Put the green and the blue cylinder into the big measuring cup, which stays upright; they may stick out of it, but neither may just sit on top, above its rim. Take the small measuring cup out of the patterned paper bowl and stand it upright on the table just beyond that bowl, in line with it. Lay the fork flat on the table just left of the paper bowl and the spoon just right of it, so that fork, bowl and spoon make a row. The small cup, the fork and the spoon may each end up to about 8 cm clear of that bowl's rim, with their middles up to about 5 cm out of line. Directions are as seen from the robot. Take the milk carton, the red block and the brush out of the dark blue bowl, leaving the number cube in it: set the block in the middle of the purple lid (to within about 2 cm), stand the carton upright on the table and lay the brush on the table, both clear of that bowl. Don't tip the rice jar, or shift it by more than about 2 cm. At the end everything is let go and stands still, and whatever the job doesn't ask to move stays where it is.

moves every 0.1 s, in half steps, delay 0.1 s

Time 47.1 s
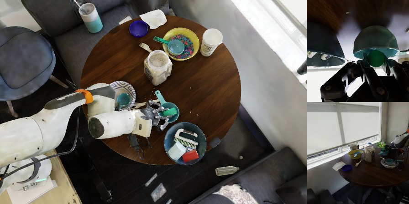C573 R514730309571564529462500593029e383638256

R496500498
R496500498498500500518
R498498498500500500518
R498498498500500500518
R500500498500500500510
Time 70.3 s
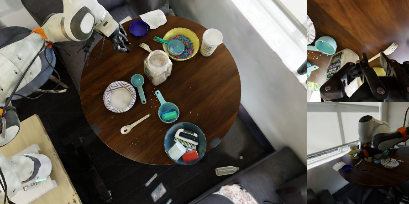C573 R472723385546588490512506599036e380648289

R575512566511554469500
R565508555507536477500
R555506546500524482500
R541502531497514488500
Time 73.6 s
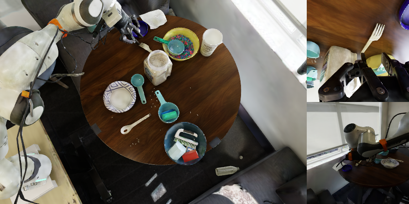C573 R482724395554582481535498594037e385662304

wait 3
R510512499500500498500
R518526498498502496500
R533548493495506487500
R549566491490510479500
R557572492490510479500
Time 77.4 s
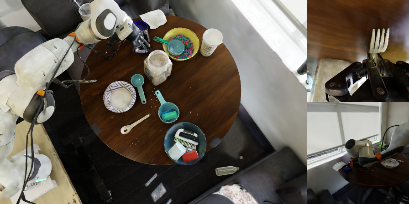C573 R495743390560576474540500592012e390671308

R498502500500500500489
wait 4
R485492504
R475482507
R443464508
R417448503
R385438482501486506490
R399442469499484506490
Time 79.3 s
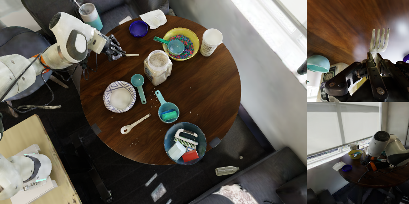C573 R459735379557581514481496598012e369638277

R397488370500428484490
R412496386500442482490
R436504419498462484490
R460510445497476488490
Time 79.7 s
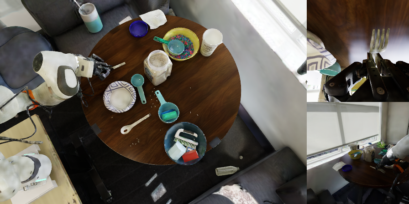C573 R445738362553578533451497587012e359632262

R483508474499488490490
R499506492499494492490
R510500501501496492490
R513498507501496492490
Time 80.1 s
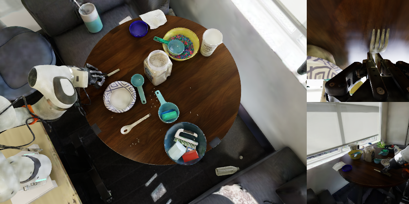C573 R441742358553578535448498585012e357631259

R515496510501496494490
R517494510499498494490
R517494512499498494490
R517494512499498494490
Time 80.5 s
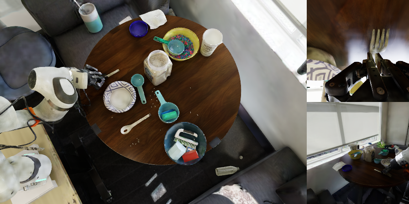C573 R441742357553577536447497585012e357631259

R517494512497498494490
R517494512497498494490
R517494512497498494490
R517494510
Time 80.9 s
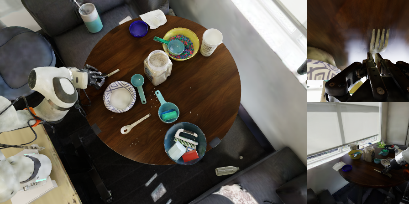C573 R441742358554577536447498584012e357631260

R513494505
R508494503
R502494500
R500494498
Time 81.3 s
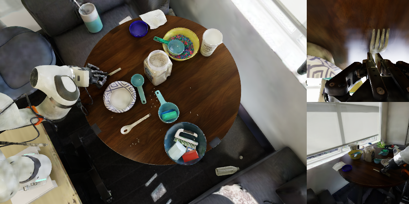C573 R443743359555576535446500584012e358632261

R498494498
R498494498
R498494498
R498494498
R498494496
R498494496
R498496496
R498498496
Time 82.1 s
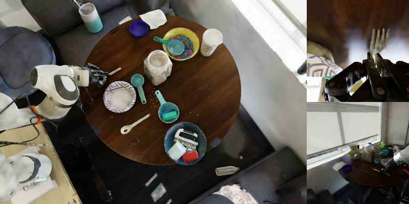C573 R443742359555576535446500584012e358632260

R496500496
R496502496
R496504496
R496504496
R498502498
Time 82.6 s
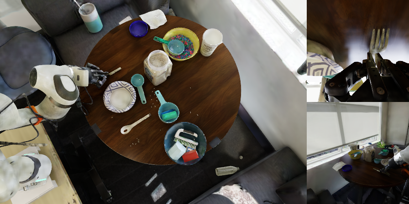C573 R443742359555576535446500584012e358632260

hold
hold
hold
R500500500500500502519
R500500500500500502519
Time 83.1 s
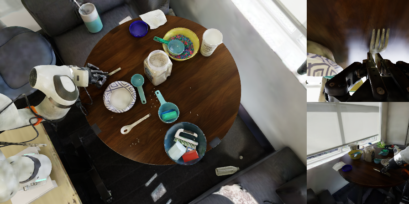C573 R443742359555576535446500584012e358631260

R500500500500500502518
R500500500500500500509
hold
hold
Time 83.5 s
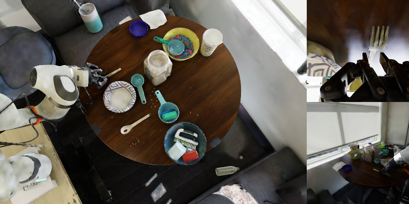C573 R443742359555576535447499585031e357631260

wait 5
R496484498
R492468495
R494434479
R496406465498498500500
R524400426496498500500
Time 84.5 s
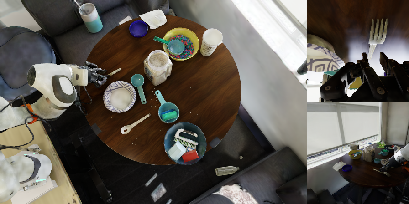C573 R444735358554576535447499585031e354631255

R550404393492496501500
R578434368490496501508
R595460361488494503508
R605482364486494502511
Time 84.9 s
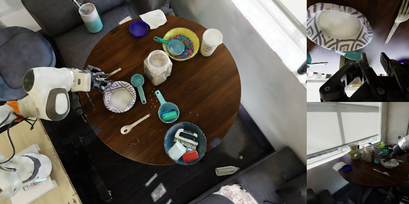C573 R455722340555577532446503584039e348631244

R612490371483492504505
R618492376483492504509
R623486380481492504505
R629482383481492504511
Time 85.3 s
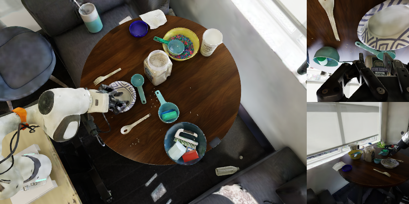C573 R471722318552581528444508582049e350632237

R635480384480492502505
R641482384480494502510
R647482383480494502505
R651482383480494502509
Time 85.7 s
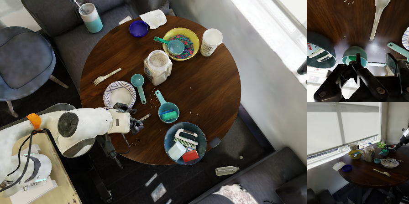C573 R488720297548584523441512580060e356632236

R655480384478494500500
R648476391480494498506
R641474400478496496500
R625474419480498496500
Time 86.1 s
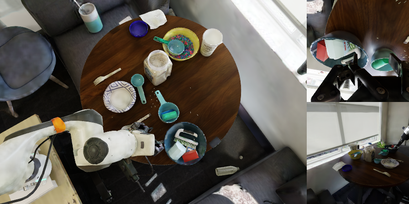C573 R505719278545586522438513577067e364633244

R614474434481498494500
R591478453480498496500
R574484464482500496500
R555488478486500497500
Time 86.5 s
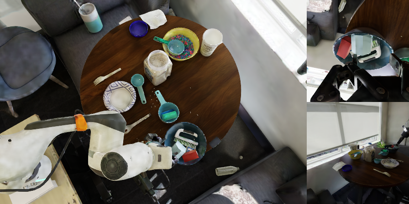C573 R516717270546587518437517576067e370634256

R539490490490500497500
R530488497492500497500
R526488501494500497500
R524486503
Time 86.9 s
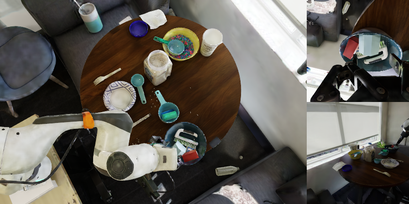C573 R518718268546587516437519576067e373635260

R524486503
R520490502
R516494502
R508500499
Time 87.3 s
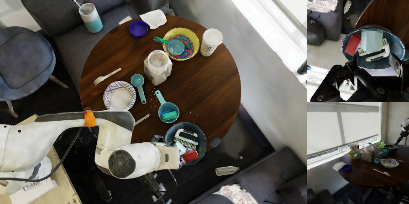C573 R520716269547587515437521575067e374635262

hold
hold
hold
R498496500
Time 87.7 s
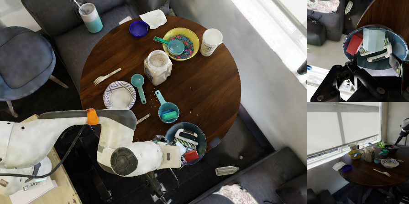C573 R521716268547587514438522575067e375636263

R498496502
R498498502
R496498504
R496498504
R496498504
R496498504
R496498502
R496500502
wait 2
R498502500
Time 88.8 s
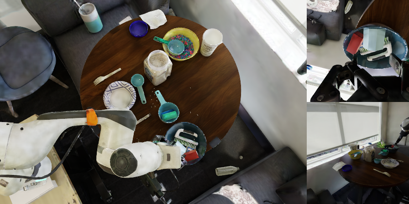C573 R521716269547587515438521575067e375636263

R498504500
R498504500
R498514502
R502524504
R504534504500502498500
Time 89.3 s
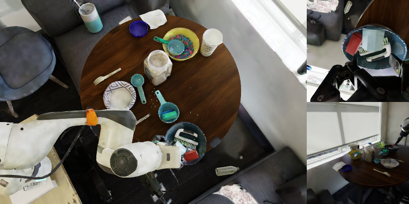C573 R520717269546587515437520575067e375636263

R510540503498504498500
R512532497498506496500
R517532494496506496500
R519532492496506496500
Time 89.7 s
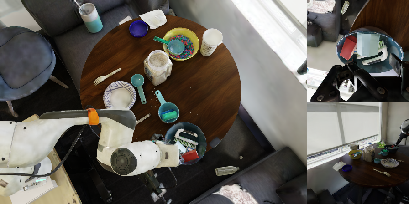C573 R519721271545588516437519575067e375636264

R521530490494504495500
R521530488494504495500
R521528488494504495500
R519526488496504496500
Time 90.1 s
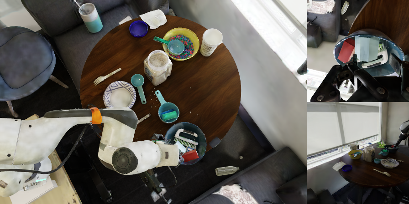C573 R520725271546588516437519576067e377637265

R519526488496504496500
R519524488496504496500
R519520488494504495500
R517514488494504495500
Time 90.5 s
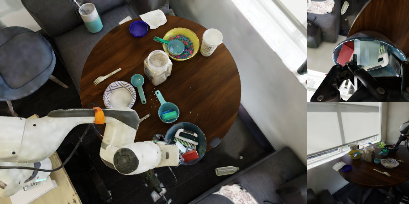C573 R520727271546588516437519576067e378638266

R517510488494504495500
R517508490496504496500
R515508490496504496500
R515508488496504496500
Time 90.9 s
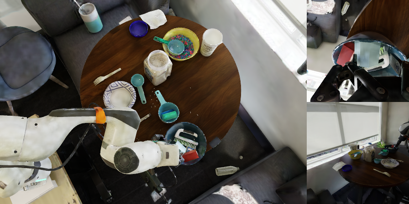C573 R521728271546587515438520576067e378638267

R513508489
R511506493
R506502497
R506498501
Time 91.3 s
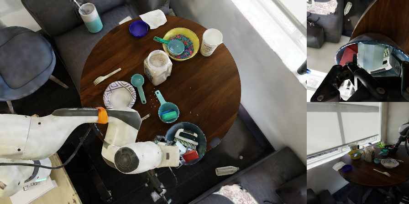C573 R522729270547587513439522576067e379639268

R504494502
R504494502
R502494500
hold
